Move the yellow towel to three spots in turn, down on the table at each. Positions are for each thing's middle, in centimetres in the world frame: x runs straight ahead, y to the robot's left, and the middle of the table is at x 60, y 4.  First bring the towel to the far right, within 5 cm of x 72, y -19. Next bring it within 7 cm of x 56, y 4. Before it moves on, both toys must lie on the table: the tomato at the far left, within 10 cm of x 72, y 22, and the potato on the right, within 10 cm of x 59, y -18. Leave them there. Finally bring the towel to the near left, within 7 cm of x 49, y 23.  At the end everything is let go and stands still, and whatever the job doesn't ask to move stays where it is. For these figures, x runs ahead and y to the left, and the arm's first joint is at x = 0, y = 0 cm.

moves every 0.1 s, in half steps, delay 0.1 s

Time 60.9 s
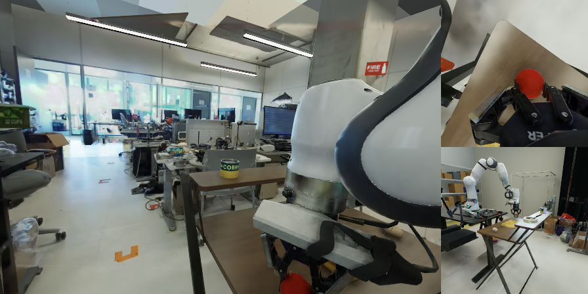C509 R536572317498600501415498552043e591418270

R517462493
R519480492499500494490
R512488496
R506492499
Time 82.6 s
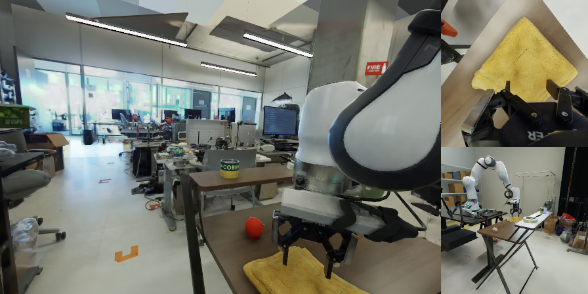C509 R545572328500600500406500534077e596418276

R500498500500500500507
hold
hold
hold
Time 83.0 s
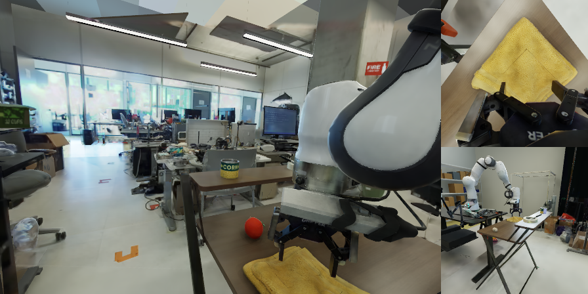C509 R545572328500600500406500534089e596417275

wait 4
R500476500
R502454499
R506418499
R512390498
R529374496
R541368492
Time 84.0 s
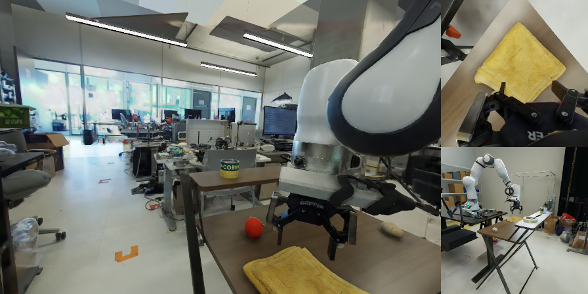C509 R543561329500600499406500534089e600412273

R546384489
R547402486
R537440485
R526472486
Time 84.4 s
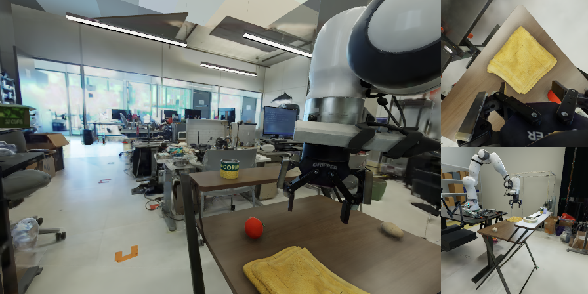C509 R547544329500600499406500535089e609402267

R517494489
R512504493
R510506497
R507504501
